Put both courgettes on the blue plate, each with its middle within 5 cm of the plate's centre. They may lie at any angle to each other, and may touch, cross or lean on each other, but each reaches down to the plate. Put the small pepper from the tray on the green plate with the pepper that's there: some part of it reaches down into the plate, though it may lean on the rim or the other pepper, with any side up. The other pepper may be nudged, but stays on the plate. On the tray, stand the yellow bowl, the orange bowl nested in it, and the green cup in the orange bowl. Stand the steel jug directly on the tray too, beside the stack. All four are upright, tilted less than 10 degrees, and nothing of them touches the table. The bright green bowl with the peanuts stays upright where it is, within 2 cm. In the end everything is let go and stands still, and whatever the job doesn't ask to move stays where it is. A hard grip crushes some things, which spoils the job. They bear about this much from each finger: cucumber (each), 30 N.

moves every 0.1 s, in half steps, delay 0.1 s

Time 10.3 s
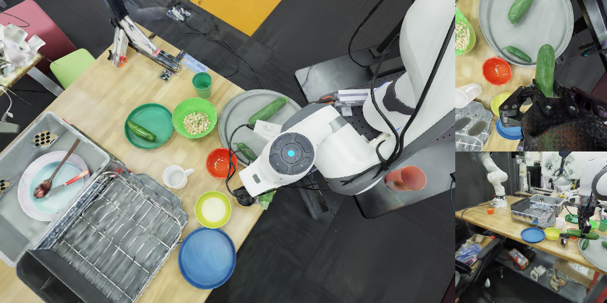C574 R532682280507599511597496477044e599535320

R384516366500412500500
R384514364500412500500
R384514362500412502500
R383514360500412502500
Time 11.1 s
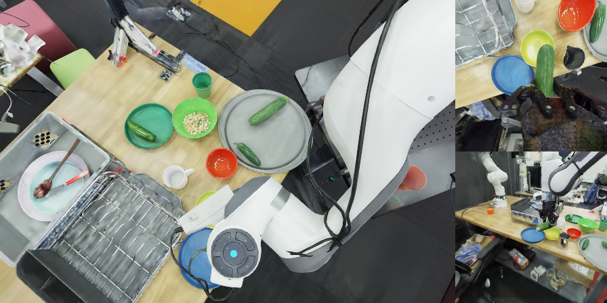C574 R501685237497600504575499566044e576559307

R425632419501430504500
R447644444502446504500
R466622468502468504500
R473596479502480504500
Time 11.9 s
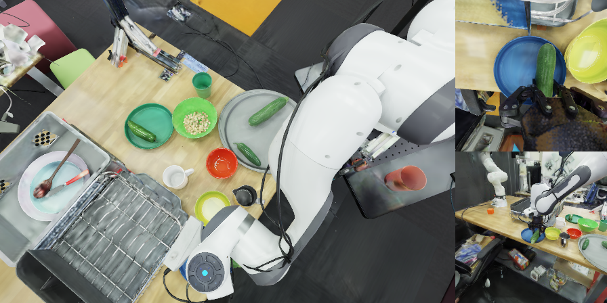C574 R492709227498600501550500587044e565584300

R495504493503496508500
R497506494505496507500
R497506494505496507500
R497506494505496507500
R497506494503498506500
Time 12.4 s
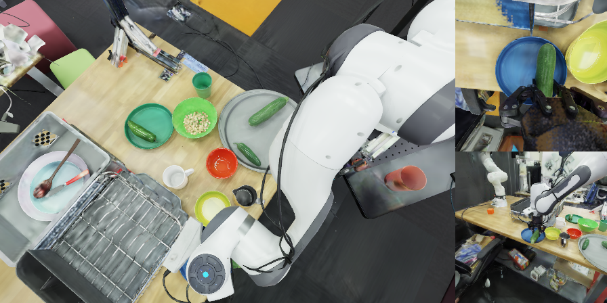C574 R492709227497600502548500588044e566584300

R498506498
R496506501
R496504502
R496502502
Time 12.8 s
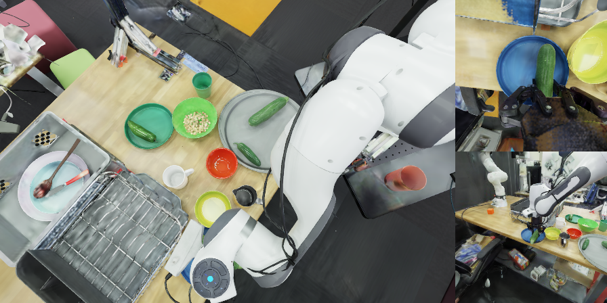C574 R492710226495600503548500588044e566584299

hold
hold
hold
hold
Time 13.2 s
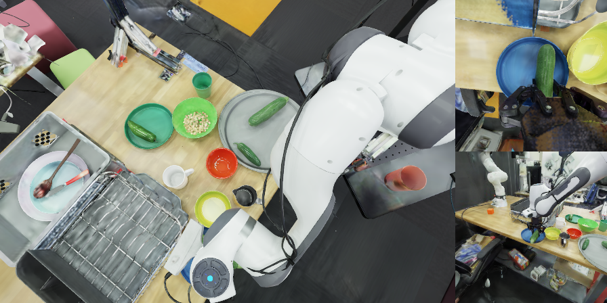C574 R492710226495600503549500587044e566584299

hold
R502500500500500500509
R502500500500500500509
R502500500500500500507
hold
R504502501
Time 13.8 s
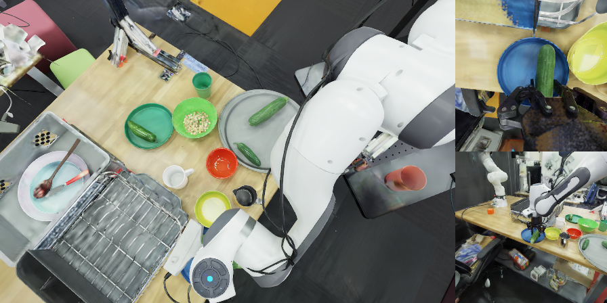C574 R491710226494600503549500587053e566584299

R504502501
R502502502
R502502504
R502502504
R502502504
R502502504
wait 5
R500478500
R502458500
R507420511500508500513
R515386524498516498513
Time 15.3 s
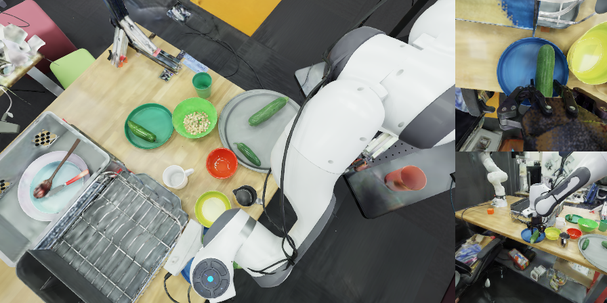C574 R491708226494600503549501587055e567581300

R539376568498538496511
R561380611495556495500
R581410649493570493500
R594436671491574493500
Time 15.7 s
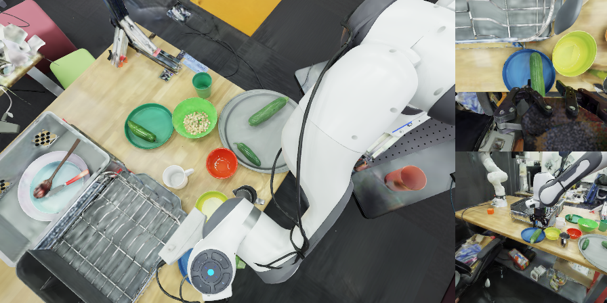C574 R492693235493600502568503574067e570568306

R600462683491578495500
R602474683491578495500
R601478679492580497500
R599476673490580497500
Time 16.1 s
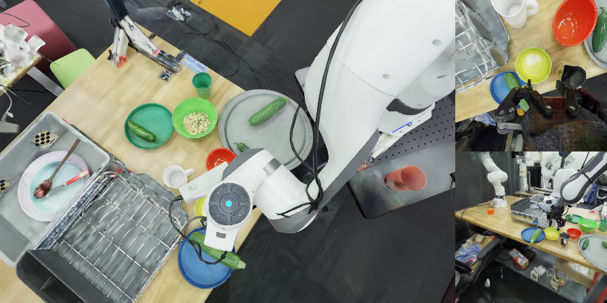C574 R501691259495600501588504546067e576553316

R594474668490580499500
R590472666490578499500
R585472665490578499500
R583472663492578501500
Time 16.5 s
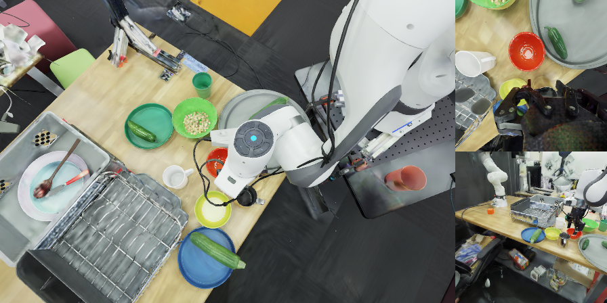C574 R513691284496600498600504508067e585542325

R581474661492578501500
R579474659492578501500
R576476658490578501500
R573476658492578503500
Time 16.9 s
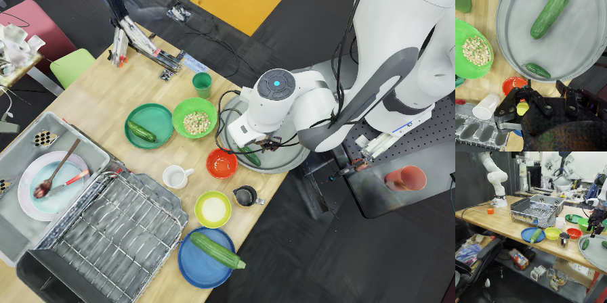C574 R525691312496600496593502463067e594535333

R569480659492578503500
R566482657492578503500
R560494642492568503500
R552504626494556503500
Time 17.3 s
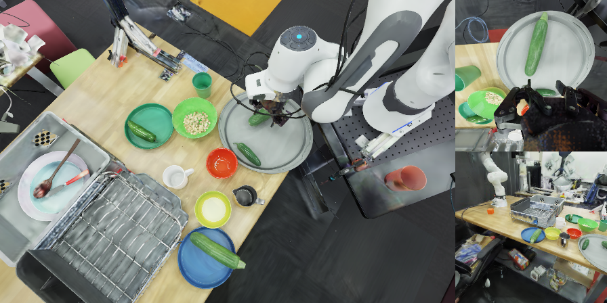C574 R535691337494600494570500429067e599532340

R532520581496534502500
R515534542496516502500
R499528510
R491522495
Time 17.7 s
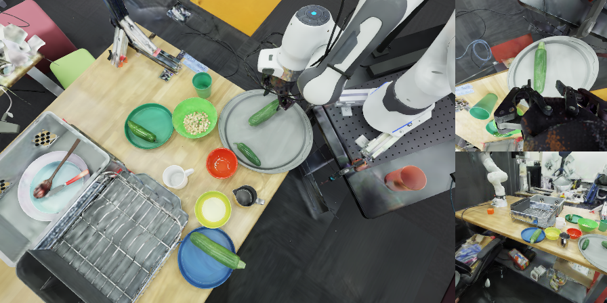C574 R541694349492600495558500419067e600532344

R487512494
R483504494
R479498497
R482498498
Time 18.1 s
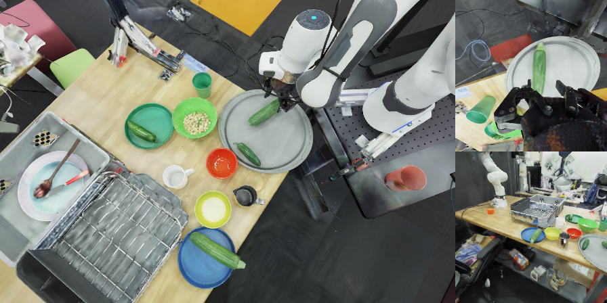C574 R541696348492600494558500419067e597534346

R488500500
R496502499
hold
hold
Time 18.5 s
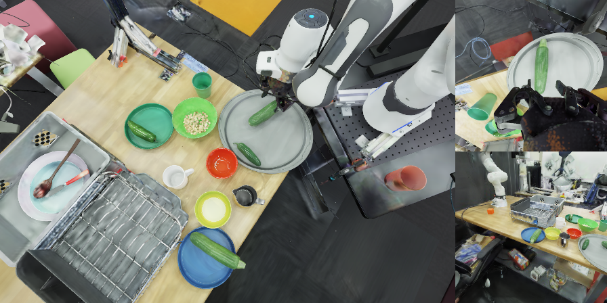C574 R539696348491599494559500419067e597534346

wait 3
R500512500
R498526500
R498548500
R494566503502498500500
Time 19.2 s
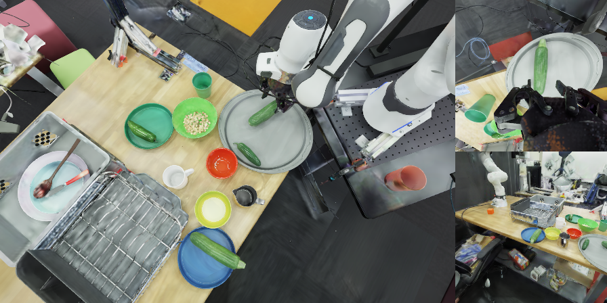C574 R540697348492599493559499419067e595535347

R494578503
R494584503
R496574502
R496562502
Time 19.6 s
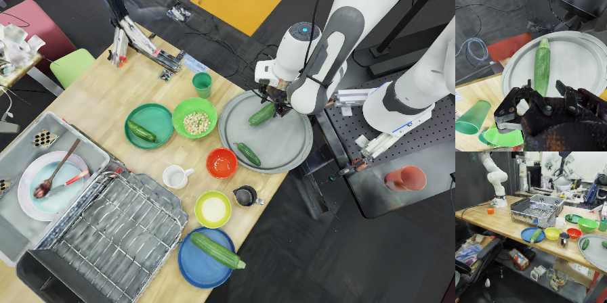C574 R540708348493600493559499420067e585542351

R494540503501498504483
R492522503501498504483
R492508503501498504486
R492502503
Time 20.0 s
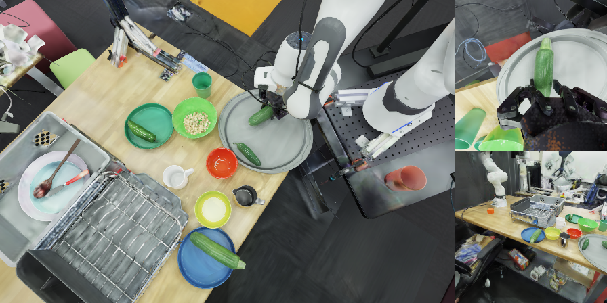C574 R540713348493600493559498419049e580547355

R496500501
hold
hold
hold
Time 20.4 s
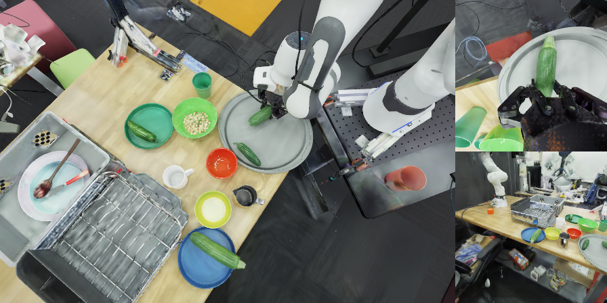C574 R539713348492599493560499420049e580548355

hold
hold
hold
hold
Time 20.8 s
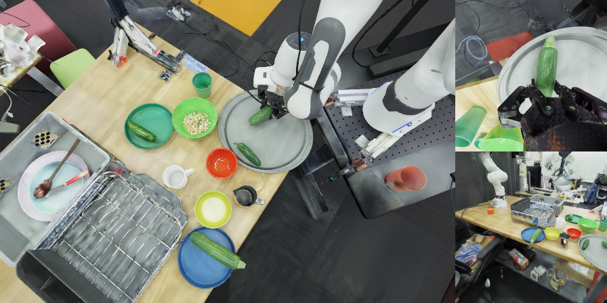C574 R540713348492599493560500420049e580548356

hold
hold
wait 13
R500498500500498500494
R500498500500498500494
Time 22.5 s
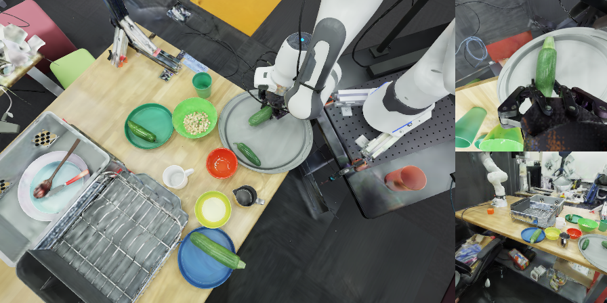C574 R540713348492599493560499420048e580548356

hold
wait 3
R500484502
R500468502
R500442500
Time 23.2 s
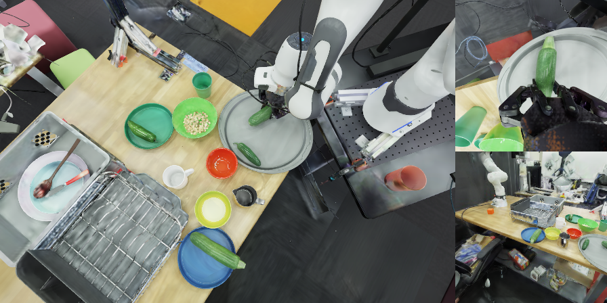C574 R540712348492599493560500420044e582546355

R500422500
R500420498
R502424498
R504446498
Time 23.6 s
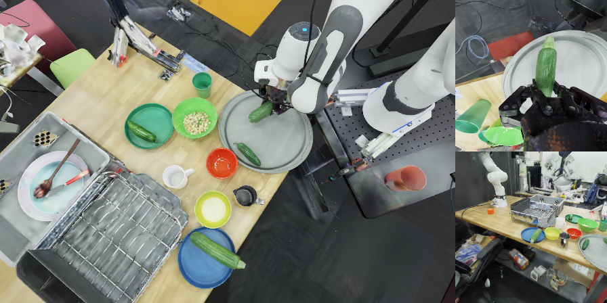C574 R539704348492599493561500421044e587541352

R506468497
R506484497
R504494498
hold
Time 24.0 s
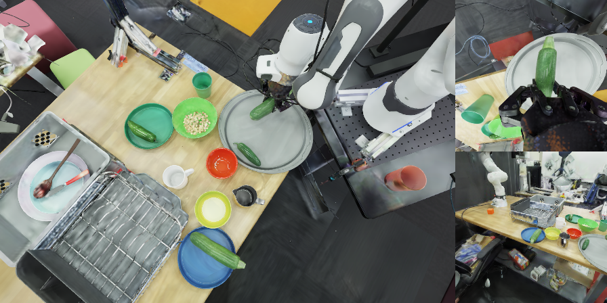C574 R540699348491599494561500421044e593536349

hold
R496498499
R494498499
R494498499
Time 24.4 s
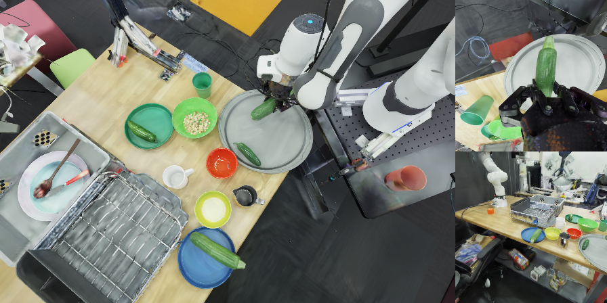C574 R541699348492599493561500421044e593536349

R494498501
R494500501
hold
hold
